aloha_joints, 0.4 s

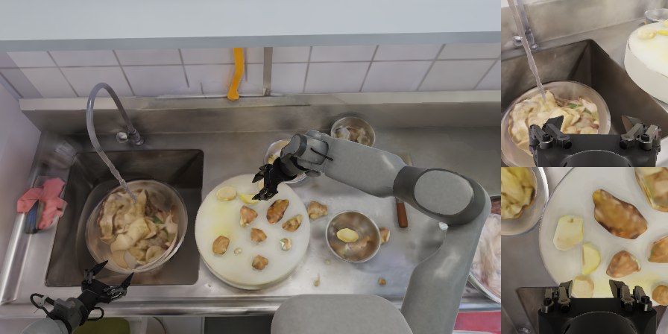R joints 52 70 -107 82 -98 17 36, 526 55 164, 3 50 -87, -100 2 -3, 59. L joints 97 -67 -89 -115 -5 28 73, 290 456 135, 74 -30 -60, -39 -92 -2, 89. Camera 54 53 1255, 45 1 -89, 0 -100 -1
[1.699, -1.173, -1.554, -2.008, -0.083, 0.493, 1.269, 1.00, 0.906, 1.223, -1.861, 1.428, -1.704, 0.304, 0.625, 0.65]

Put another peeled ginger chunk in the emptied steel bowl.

[1.699, -1.173, -1.554, -2.008, -0.083, 0.493, 1.269, 1.00, 0.796, 1.393, -1.821, 1.226, -1.677, 0.316, 0.677, 0.66]
